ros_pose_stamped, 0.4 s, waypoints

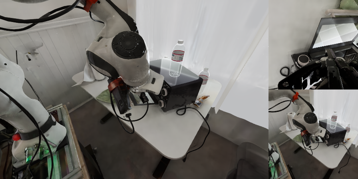R 444 -171 205, 34 38 -86, 15 88 45, 0. Camera 200 -502 567, 42 66 -62, 81 -58 -7
pose: {position: {x: 0.4444, y: -0.1709, z: 0.2051}, orientation: {x: 0.113, y: 0.957, z: 0.217, w: 0.154}}
gripper: {position: 0.0003}

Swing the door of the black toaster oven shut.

pose: {position: {x: 0.4562, y: -0.1568, z: 0.0981}, orientation: {x: 0.125, y: 0.923, z: 0.345, w: 0.114}}
